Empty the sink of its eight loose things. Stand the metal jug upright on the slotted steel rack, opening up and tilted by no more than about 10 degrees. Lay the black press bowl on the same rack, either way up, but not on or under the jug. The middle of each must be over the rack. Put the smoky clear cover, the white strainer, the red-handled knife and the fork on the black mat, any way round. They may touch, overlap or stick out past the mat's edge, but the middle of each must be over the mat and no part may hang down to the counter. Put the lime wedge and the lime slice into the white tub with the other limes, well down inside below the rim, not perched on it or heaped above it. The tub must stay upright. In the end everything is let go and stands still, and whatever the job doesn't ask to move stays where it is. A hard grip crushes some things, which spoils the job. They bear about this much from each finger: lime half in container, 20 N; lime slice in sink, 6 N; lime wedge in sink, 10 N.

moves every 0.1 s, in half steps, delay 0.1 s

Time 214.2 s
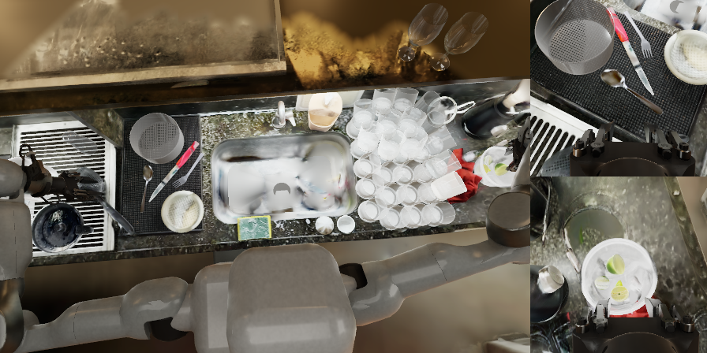C577 R710762323530595498490501401051e631666257 L366759298535593513551493414045e363689204

Re505506493
R496504502
hold
hold
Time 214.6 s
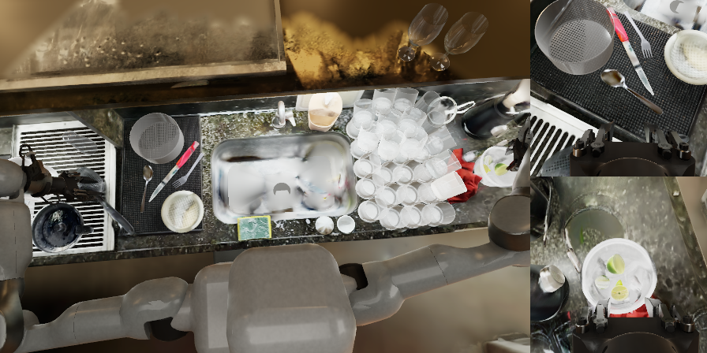C577 R710762323531595498490501401051e632666256 L366759298535593513551493414045e363689204

hold
hold
hold
hold
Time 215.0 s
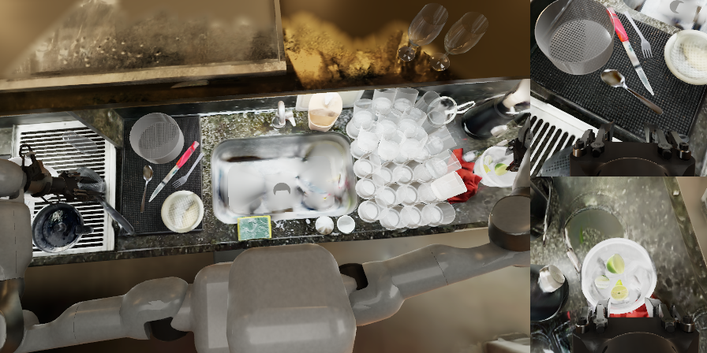C577 R710762323530595498490501401051e632666256 L366759298535593513551493414045e363689204

hold
hold
hold
hold
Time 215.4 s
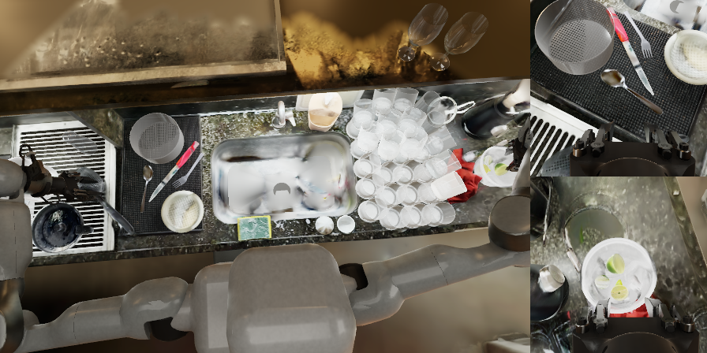C577 R710762323530595498490501401051e632666256 L366759298535593513551493414045e363689204

hold
hold
hold
hold
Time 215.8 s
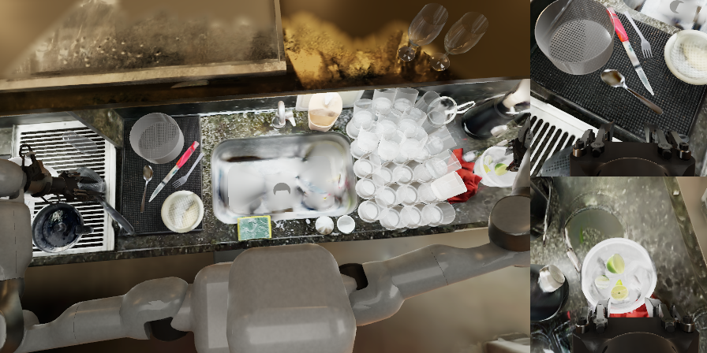C577 R710762323530595498490501401051e632666256 L366759298535593513551493414045e363689204

done
